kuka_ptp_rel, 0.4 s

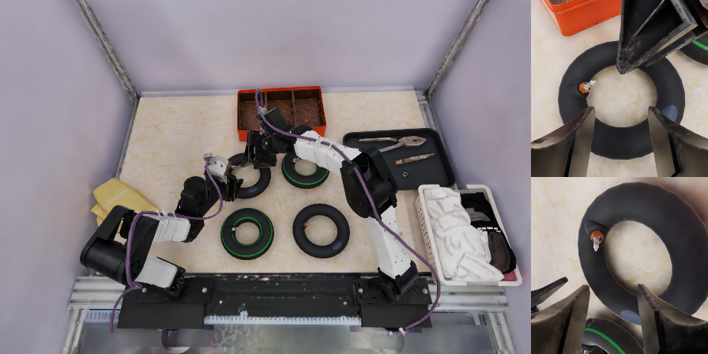R joints 39 127 101 -24 -18 39, 383 100 87, 26 63 -73, 19 -78 -60, 45. L joints -23 82 15 53 7 1, 329 150 93, 84 -48 -26, -49 -87 2, 51. Camera -160 10 979, 48 4 -88, 1 -100 -4

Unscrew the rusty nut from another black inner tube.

R: PTP_REL {A1 0.00, A2 -0.40, A3 -0.50, A4 0.33, A5 0.02, A6 0.09}
R: GRIP(45.8)
L: PTP_REL {A1 -0.21, A2 -0.07, A3 -0.21, A4 0.22, A5 -0.44, A6 0.41}
L: GRIP(49.7)
